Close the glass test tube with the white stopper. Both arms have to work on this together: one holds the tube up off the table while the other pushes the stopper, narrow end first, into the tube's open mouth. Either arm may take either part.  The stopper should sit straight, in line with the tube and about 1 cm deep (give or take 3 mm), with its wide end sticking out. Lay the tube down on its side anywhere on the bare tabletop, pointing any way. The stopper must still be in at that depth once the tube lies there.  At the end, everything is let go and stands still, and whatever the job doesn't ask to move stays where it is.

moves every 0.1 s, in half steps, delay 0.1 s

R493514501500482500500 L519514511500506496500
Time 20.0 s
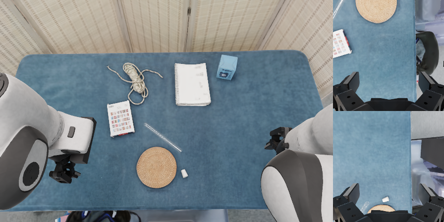C567 R564645268498600498493498400085e559559152 L441646274502600496494496400085e434558159

R485528504500464500500 L537528525501512494500
R473552505500438500492 L568552544499520488489
R463574507501420498492 L593574556497528483489
R459590507499408497488 L606590565494532481482
R460598505498404499495 L609598569492534480491
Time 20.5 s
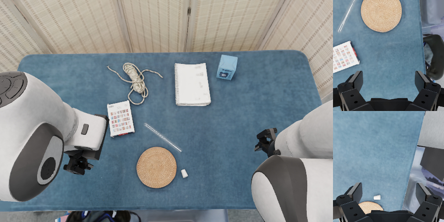C567 R561650269499600499523500403077e561558153 L450650280507600498484499401074e433556166

R460598505496402498492 L609596573490534480485
R462596506498400499500 L607590577490534480492
R463594507498400499491 L605586580489534481486
R462592506498400499495 L605586580491532482493
R462592506499400497491 L605588580491532482486
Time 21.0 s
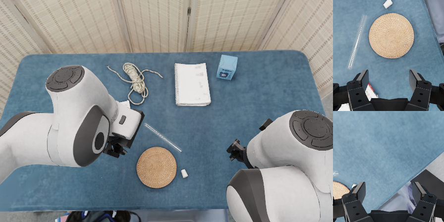C567 R553665271500600500576500436066e567555162 L470666291517598493464499407055e436551191

R462592506499400497495 L605590580489532481493
R462594506499402497490 L598598577489532481487
R462594506496402498495 L595608575490530484494
R462596506496402498491 L580624564492524485491
R463596507496400498495 L569636554493520488500
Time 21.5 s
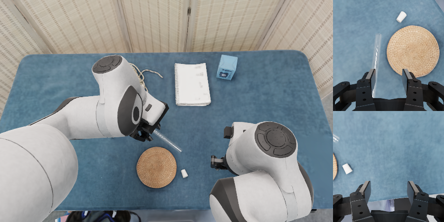C567 R545679272499600501600501494053e568552175 L487682303524596484446500416039e445555218

R469586505497412496493 L547630536495514491500
R474578503497424496500 L529616523496508494500
R486554502499450497500 L517576515498504495500
R495534502499470497500 L511538510
R501518503499486497500 L509510509
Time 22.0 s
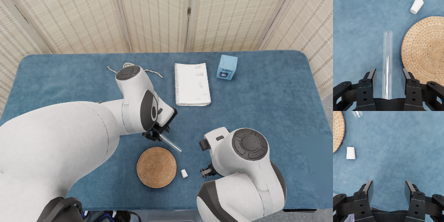C567 R539692273499600501592500540046e565551190 L494703308525595479440499420036e452565236

R503510504498492499500 L508498506
R503506504 L507496504
R503508504 L506500501
R501508503 L504500500
R501508503
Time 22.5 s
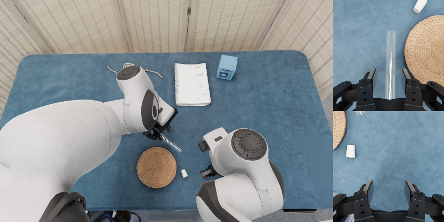C567 R539693273499600500590501544046e564551191 L495703309527594480440500420036e452566237

R501506503
R501504503
hold
hold
hold
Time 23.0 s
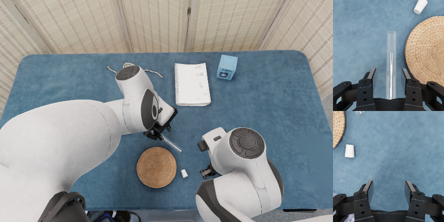C567 R539694273500600500589500545046e564551193 L495703309528594480440501420036e452566237

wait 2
L502516496
L505530494
L508542493
L508548493
L509548495
L505540498502502501500
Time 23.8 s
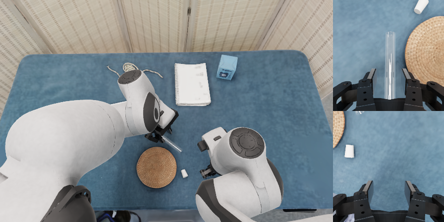C567 R539694273500600500589500545046e564551193 L496708307528594479440500420036e453567239

L504528502
L503522504
L504518506
L505520507
L506522505
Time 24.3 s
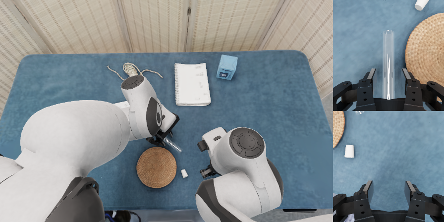C567 R539694273500600500589500545046e564551193 L497713306528594478439499421036e454570242

L505522504
L504516506
L503510508
L502506510
L502504510
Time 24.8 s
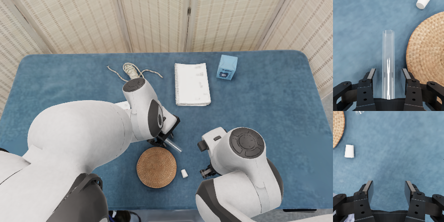C567 R539694273500600500589500545046e564551193 L497715305527594478439499421036e455571243

L500504509
L501504507
L501504503
hold
hold
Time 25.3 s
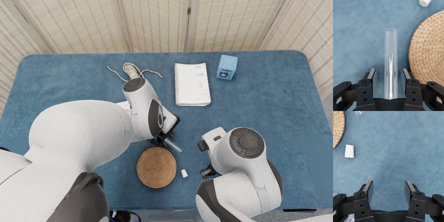C567 R539694274500600500589500545046e564551193 L497716306527594479439500421036e455571243

hold
hold
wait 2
L500498500500500500464
L500498500500500500464
L500498500500500500464
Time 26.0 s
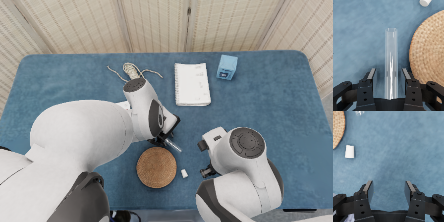C567 R539693274500600500589500545046e564551193 L498716306527594479439500421028e455571244

L500500500500500500479
L499500497499500502481
L499500497499500502481
L499500497499500502481
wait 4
R479500497 L499478497
R458502495 L500456500
R420504490 L515424510499502502490
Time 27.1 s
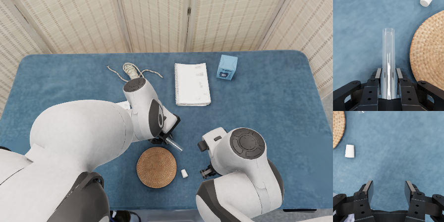C567 R539693273500600500589500545046e564551193 L498715307528594479439500421019e455571243

R386506487500502500500 L530396521499504502490
R370526488 L554398540501508503490
R367544491 L572414553501510503490
R400568500 L582442560500510504490
R434586508496506500500 L587466564499510506490
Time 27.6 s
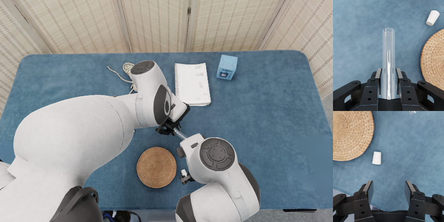C567 R522694269500600502589499546046e560551194 L507700312529593478435502424019e455569240

R463576516496506500500 L570488557499508506490
R478558518494506499500 L554502549499506506490
R479536516496504500500 L528508534497502505490
R479522516 L509508522497500505490
R478516514 L497504514497500505490
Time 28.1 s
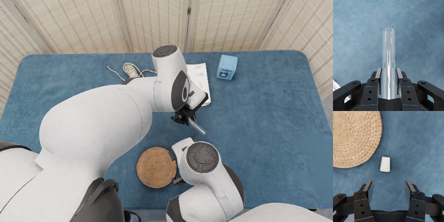C567 R518702269501600501590499545046e553553203 L520697320528593477432502427019e460573244

R480516510 L494500508499500506490
R480516508 L492498507499498506490
R487516505 L492496507499498506490
R494512504 L493496505
R499506502 L496498505
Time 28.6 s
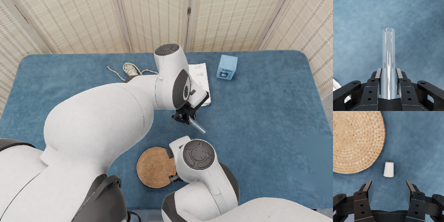C567 R515704270500600500590500543046e551554205 L520697321526594476432501427019e460574245

L496500503
R503496499 L497502501
R503494499 L497504501
R503494499
R503494499
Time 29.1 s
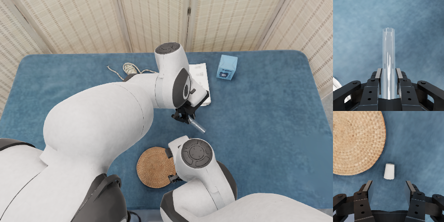C567 R515705271500600500590500544046e549554207 L519697321525594476432500427019e460574245

R503494499
R503494499
R503494499
R503494499
R504508497
R504522497
R504538497
R504550495
R505556494
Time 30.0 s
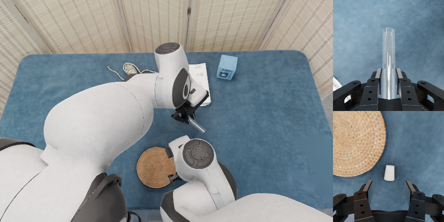C567 R515705271499600501590501543046e549555207 L519697321525594476432500427019e460574245

R504556493
R501548494
R500542496
R499538497
R498536499
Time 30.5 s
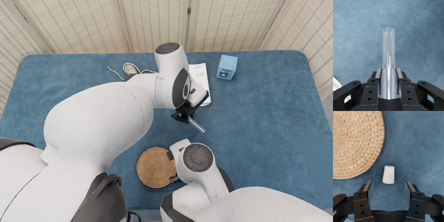C567 R515711270499600501590500543046e545557212 L519697321525594476432500427019e460574245

R497538501
R497536501
R497532501
R498526504
R496522503
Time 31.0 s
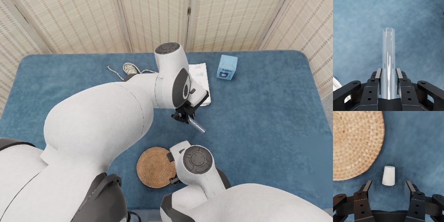C567 R516714270499600501590500543046e544558215 L519697321525594476432500427019e460574245

R496520505
R496518505
R496518505
R498514504
R499508502
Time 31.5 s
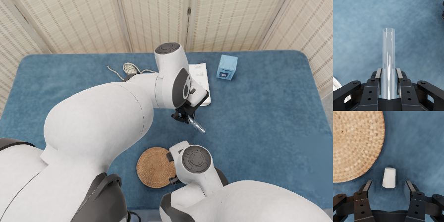C567 R515716270500600500590500544046e543559216 L519697321525594476432500427019e460574245

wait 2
R500494500
R501494498
R501494498
R501494498
R501494498
R501494498
R501494498
R501494498
R501494498500498500460
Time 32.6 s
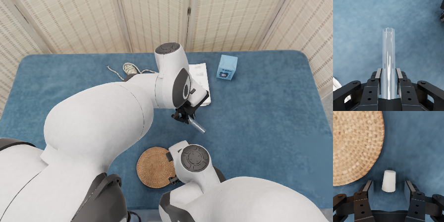C567 R515717271500600500590500544046e542560218 L519697321525594476432500427019e460574245

R501496498500498500460
R502496496500498500460
R503498495500500500472
R503500495498500499482
R504500493498500499482
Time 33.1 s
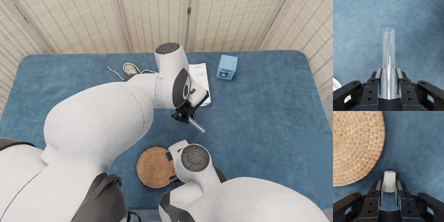C567 R515717271500600500590500544018e542560218 L519697321525594476432500427019e460574245

R503500495498500499482
R503500495
hold
hold
hold
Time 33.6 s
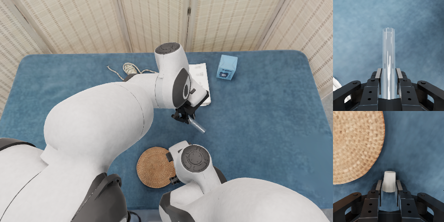C567 R515717270500600500590500544018e542559217 L519697321525594476432500427019e460574245

R502472501
R504444502
R532416516492496516490
R562398528484492532490
R602414543473486551490
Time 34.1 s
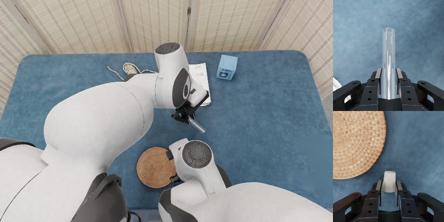C567 R516711271498600497589504545018e546557213 L519697321525594476432500427019e460574245

R627434555464482565490e568494506
R640454568458480573490 L510498489
R645470582453480577490e541546631 L521498479
R642486600451482574490 L534498467
R633508611450480567490 L541498458
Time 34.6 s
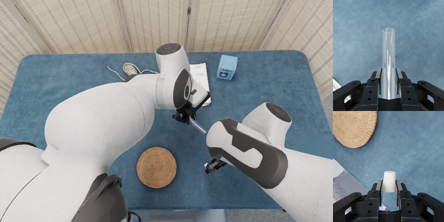C567 R538695275460587471573549548018e559555211 L521697320525594476431500427019e460574245

R576536608461484543490 L545496453
R521558599471486524490 L543494452
R487564572482490509490 L536492458499494502490
R476550544488492501490 L528490465499492502490
R485532526495496497490 L516490477499492502490
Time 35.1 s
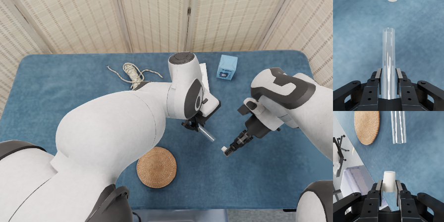C567 R550695289442566452552575541018e564568236 L529698313525594476429500429019e463574243

R498518517 L507490486499492502490
R504514515 L500490491497492501490
R507516512 L499492493497492501490
R505516512 L499492493497492501490
R505516509 L499492493497492501490
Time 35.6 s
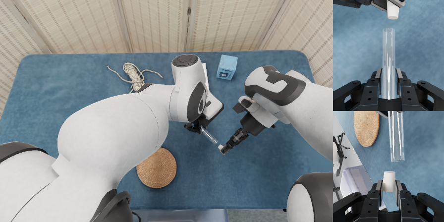C567 R549696291443566452552575542018e563570239 L530698312524594476429500429019e463573242

R504516506 L498492495498492499490
R500512504 L500492496
R499506502 L502494496
hold
R498496499
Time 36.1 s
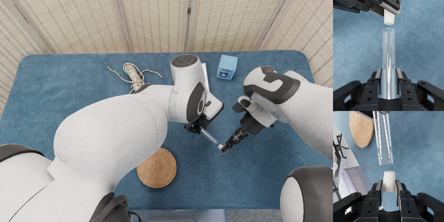C567 R550698292444567451553575540018e562572241 L530697311525594476432500427019e463572241

R501494498
R501494498 L501504503
R501494498 L501504503
R499496497
R499496497
R499496497
R499496497
R499496497
R497494501501504503490
R498492504503510504490
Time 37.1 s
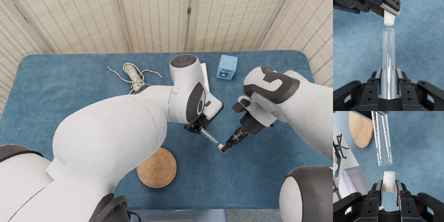C567 R550698292444566451553575540018e562572241 L530697311526594476432500426019e463572241

R499494502501510503490
R500496500500508500490
R500498496498506499490
R497498496496506498490
R497500496
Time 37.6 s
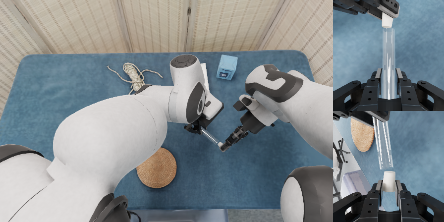C567 R549697293441566453554575538018e562571241 L530697311525594476432500426019e463572241

R497500496
R496500500
R493500501
R492500503
R492500503
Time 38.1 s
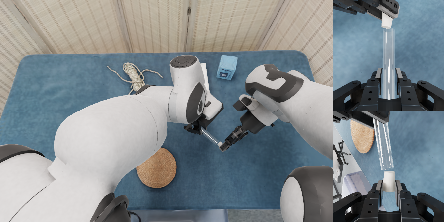C567 R549697293441566454555575536018e562571241 L530697311525594476432500427019e463572241

R489502504
R489500504
R489500504
R491500505
R493500505
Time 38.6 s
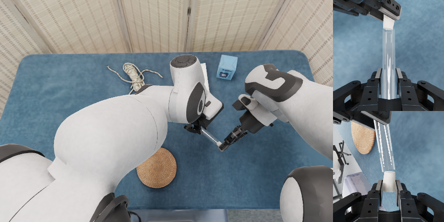C567 R548697294441566454555575536018e562571241 L530697311526594477432500427019e463572241

R493502505
R494502504
R494502504
R496502505
R496502503
R498502504
L502498496
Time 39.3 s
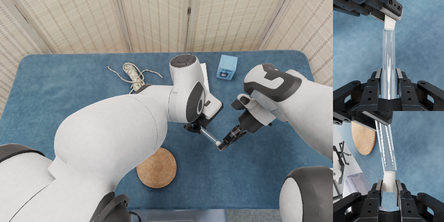C567 R547697294441566454555575536018e562571241 L530697311526594477432500427019e463572241

L502498496
L503498495
L503498495
L503498495
L503498495
L503500495
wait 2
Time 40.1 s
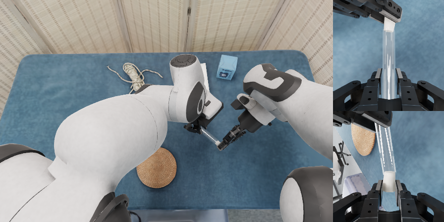C567 R547697294441566454555575536018e562572241 L530697311526594476432500427019e463572241

R503500499
R505498498
R505498498
R505498498
R503498499
hold
R502500501
R501500503
R501500503
R499500502
R499500502
hold
R499498502
R497498501
R497498501504496502490
R497498501505494503490
R496498503508490506490
R496500505514486509490
R495500506514484511490
R494502508516482512490
R493502510516484512490
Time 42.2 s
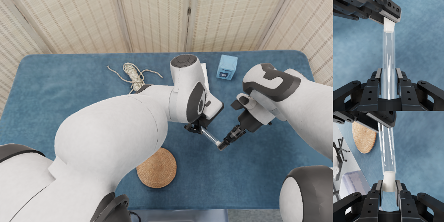C567 R547697294442566453551575542018e562572241 L530697311526594476432500427019e463572241

R492502512516486512490
R489502513513488511490
R489500513511492510490
R489500513508494506490
R490500511506498505490
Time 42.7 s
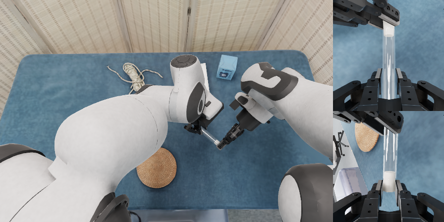C567 R546698296442566452544574550018e562573242 L530697311526594476432500427019e463572241

R491498509505498504490
R494498508505500504490
R494498508505500504490
R495498506505500504490
R495498506505500504490
R495498506
R493498505
R493498505
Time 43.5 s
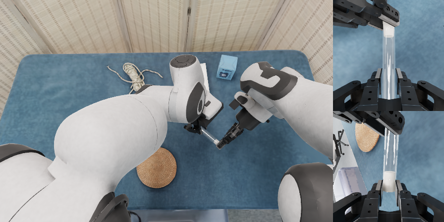C567 R546698296442566452542574552018e562573242 L530697311526594476432500427019e463572241

R493498505
R493498505
R493498505
R493498505
R493498505
R496498503
R500498500
R500500500502502501532
R500498500502502501532
R500498500502502501532
